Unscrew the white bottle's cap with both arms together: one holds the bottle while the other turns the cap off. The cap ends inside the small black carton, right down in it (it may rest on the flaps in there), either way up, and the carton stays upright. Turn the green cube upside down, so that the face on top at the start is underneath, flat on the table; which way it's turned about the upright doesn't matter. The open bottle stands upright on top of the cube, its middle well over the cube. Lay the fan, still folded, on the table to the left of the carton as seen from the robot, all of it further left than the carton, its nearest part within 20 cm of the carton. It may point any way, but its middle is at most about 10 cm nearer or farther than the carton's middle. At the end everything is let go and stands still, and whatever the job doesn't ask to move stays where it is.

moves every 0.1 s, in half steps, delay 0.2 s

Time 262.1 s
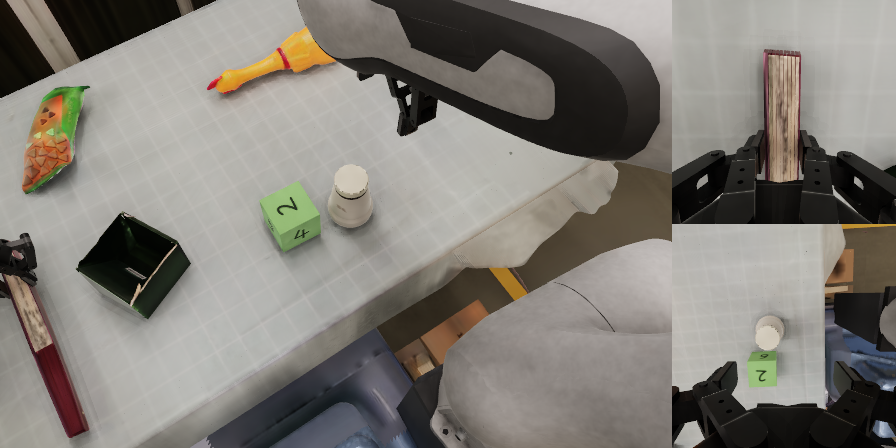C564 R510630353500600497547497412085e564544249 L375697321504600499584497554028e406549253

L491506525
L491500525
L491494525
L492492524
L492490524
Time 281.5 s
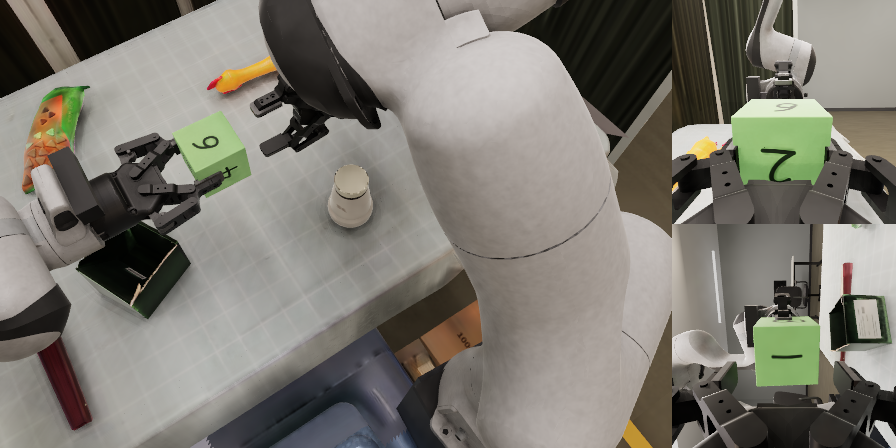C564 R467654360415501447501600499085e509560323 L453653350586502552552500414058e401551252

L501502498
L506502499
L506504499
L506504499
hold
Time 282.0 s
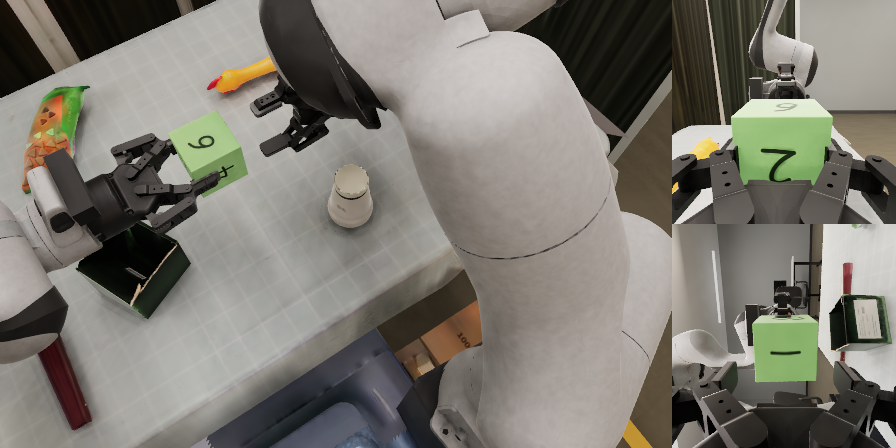C564 R467654360415501447501600499085e509560323 L452653350585501552552500415058e401551252

hold
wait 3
R473502486
R447504472
R440502468
R431498464
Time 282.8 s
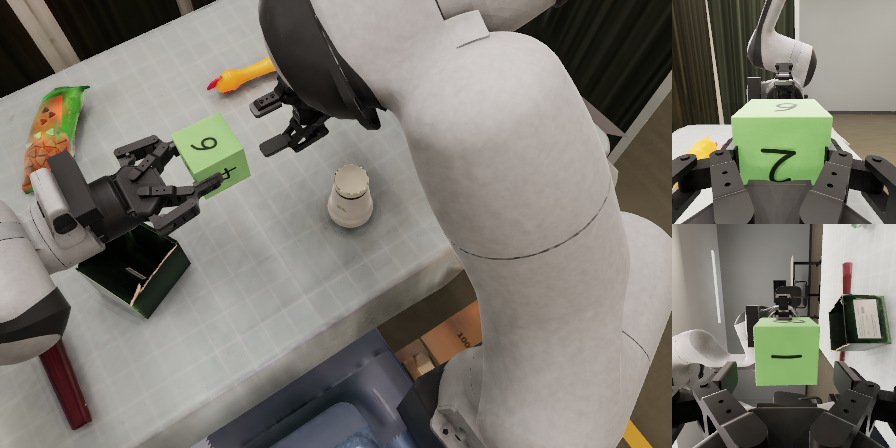C564 R466654359416501446502600500085e509560323 L453653349585501552552499415058e401551252

R428494467498506503500
R441490478498508503500 L496498502
R455490486497508505500 L496498502
R470488495497510505500 L496498502
R481490505497510505500 L496498502
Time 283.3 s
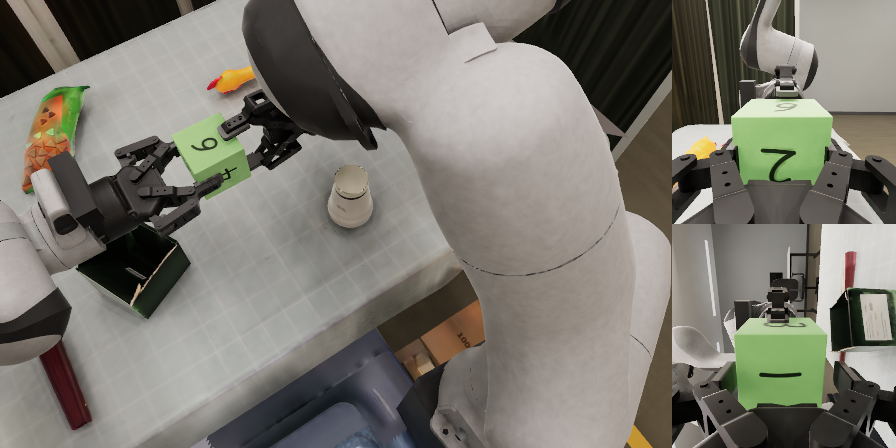C564 R456655351418503443503600501085e507558319 L453654349585501552552499415058e400552252

R485492509496510502500 L496498502
R485494509496510502500
R485492509498510503500
R485492509498510503500
R487494506498506503460
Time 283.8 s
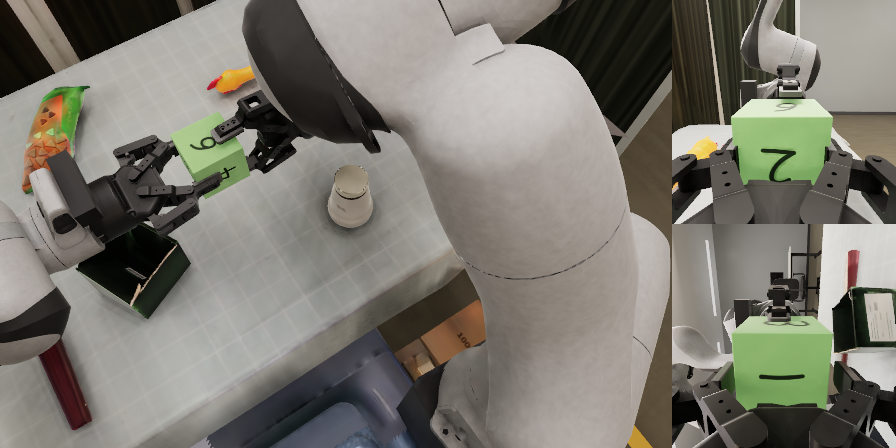C564 R455655351417502444502600501085e507558318 L452653349585501552552499415058e400552252

R492496502497504501460
R496498502499502502460
R499498502500502500460
R500500500499500502460 L506500499
R500498500499500502460 L506500499
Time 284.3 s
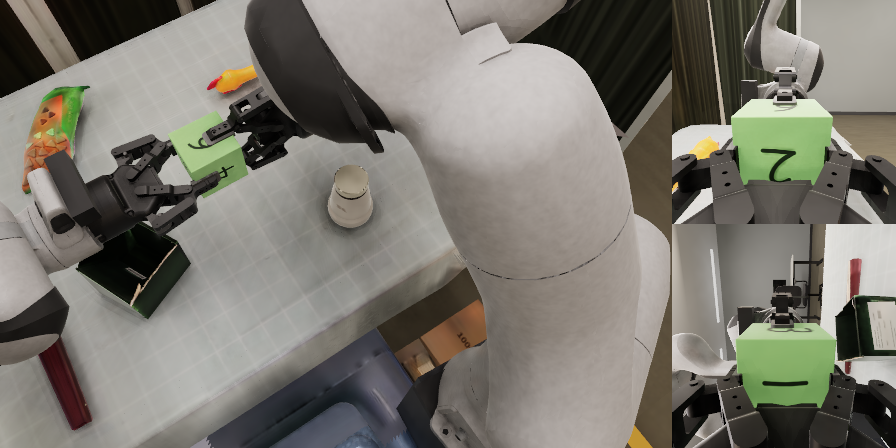C564 R453654352415501447501600500060e508557317 L452653350585501553553499415058e400552252

R500498500499500502460 L506500499
L506500499
L506500499
L506500499
L506500499
L506500499500502500527
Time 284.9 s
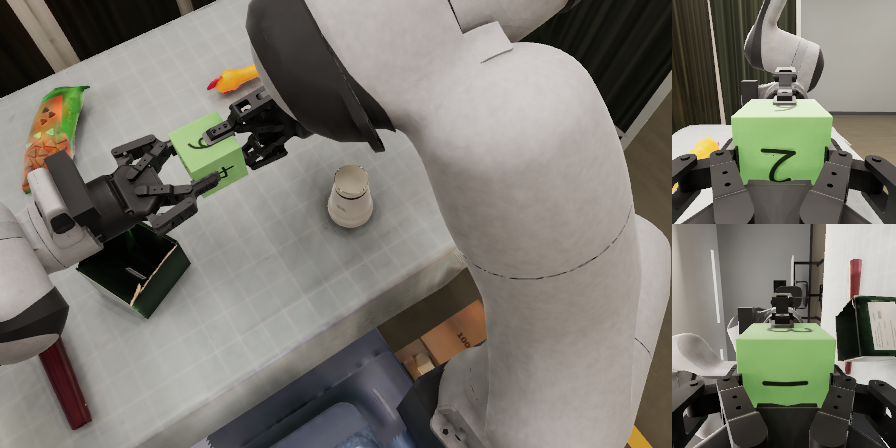C564 R453654352415501447501600500060e508557318 L452653350585501553553499415058e400552252

L506500499500502500527
L506500499500502500527
L504500498500502500521
L497504498500500500509
R505500503 L491506499
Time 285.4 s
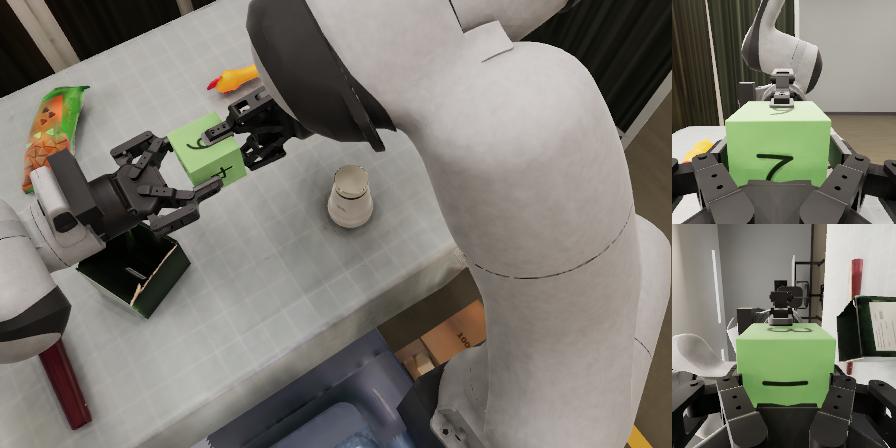C564 R453654351415500447501600499060e508557318 L453653350586500552552499414085e400551252

R505500503 L491506499
R505500503 L491506499
R503500502 L491504499
L494504499
hold
hold
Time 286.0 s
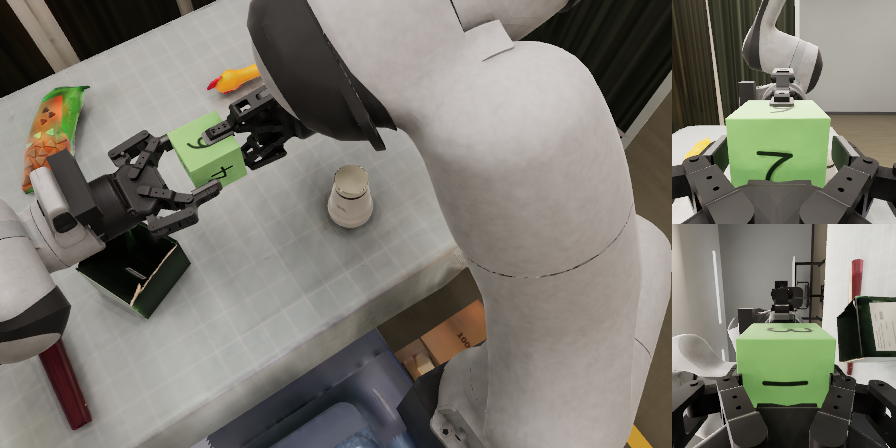C564 R453654352415500447501600499060e508557318 L452653349585501552552499415085e400552252

L477500484
L451500469
L441496466
R508518495508498486490 L448504447495490504500
R514534492515498476490 L466514430489482510500
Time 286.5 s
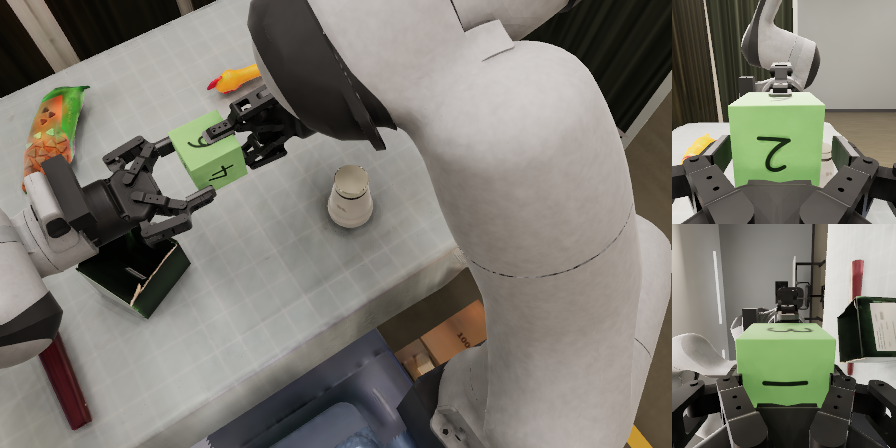C564 R453654352415500447500600499060e508557317 L448655347586502551551500414085e400551251

R514538490517498473490 L487516426488482511500
R516540482522498464490 L507524420485476521500
R516540477525496459490 L518530422479468530500
R519540477527498453490 L539542430476466535500
R519534477527498453490 L555552430474466538500
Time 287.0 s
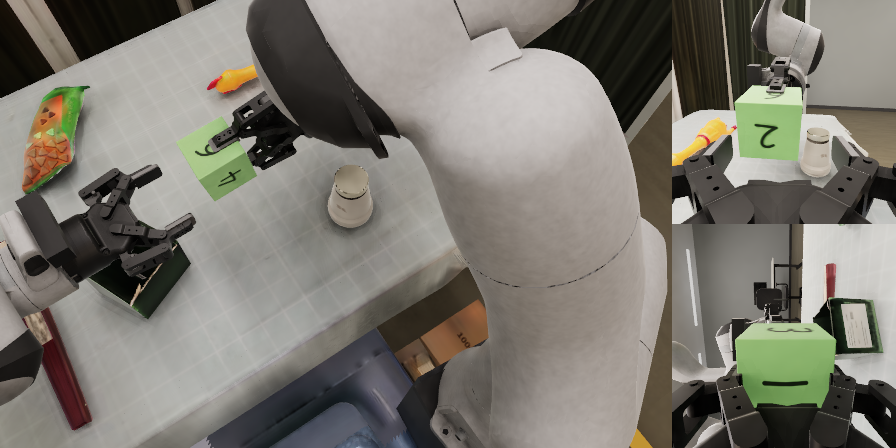C564 R456661353416519449516598510060e510554314 L444660338579507561561496421085e404548247

R515518476519498465490 L544540445480478532500
R515516476519498465490 L525524459489488526500
R519522481521498462490 L499508476497492517500
R522530483527498456490 L485502491500492512500
R518528483528498454490 L484500495499492509500
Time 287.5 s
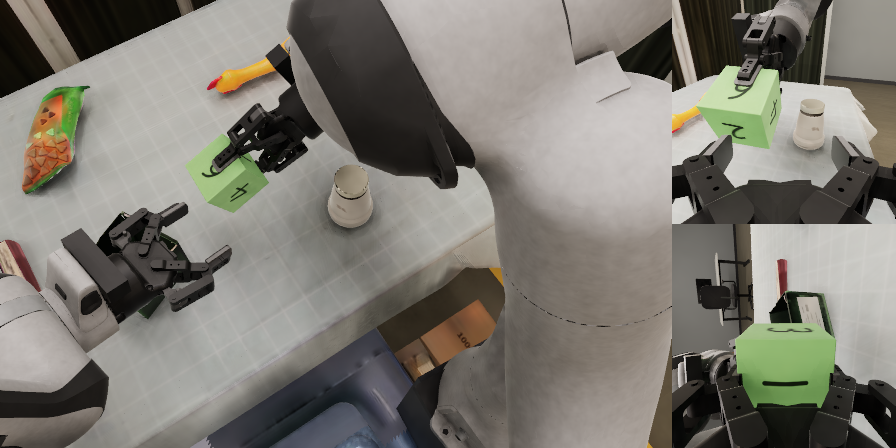C564 R458667352425546453540589524060e518546304 L453666330570524567570497429085e421541244

R516524482528500454490 L487500494499492506500
R516522482530500455490 L490500494500494507500
R517522484529498457490 L495498492500498507500
R517522484529498457490 L499498494
R514526485529498457490 L502496497
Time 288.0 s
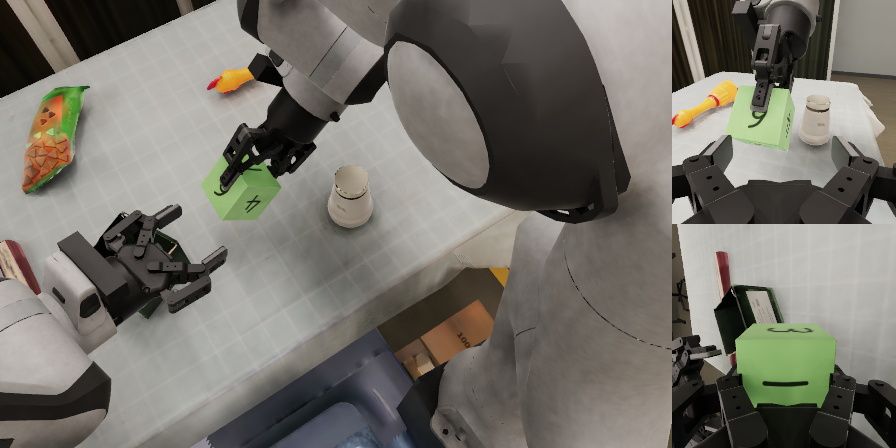C564 R461674351444574464564567538060e527541298 L450667329567526570573498431085e425540243

R512528489532498456490 L503496499
R511530490532498456490 L503498502
R510532492535498456490 L503498502
R510536492534498457490 L502498504
R509540494534498457490 L502498504
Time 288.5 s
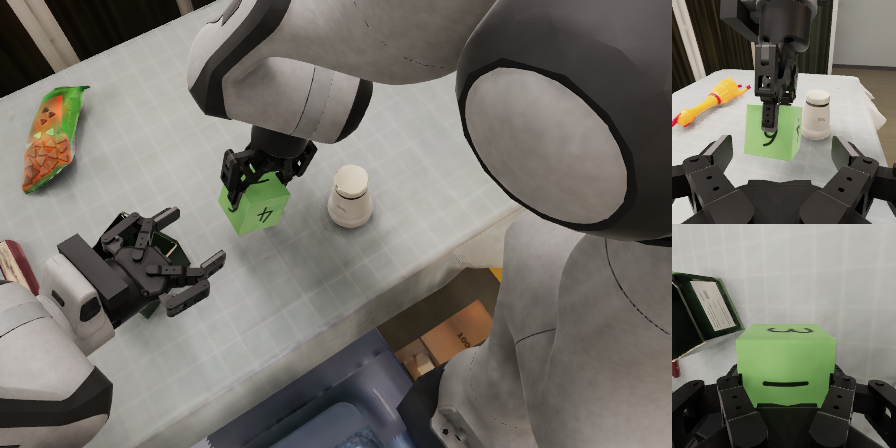C564 R465680349470593478580537547060e531539295 L450666329566528569572501431085e428539242

R509544496531496461490 L502498504
R508548503529496464490
R506548509527496467490
R503540514523496474490
R499536516518496483490
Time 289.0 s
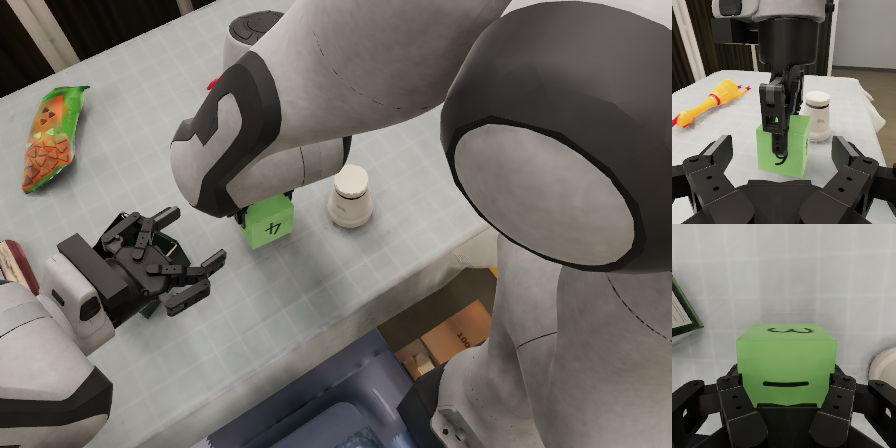C564 R467686346492599492585511551060e527540293 L451666329567527569572500431085e428539242

R494530517514496490490
R490526520511496493490
R487526518510496495490
R485526517509498496490
R487526518508498498490
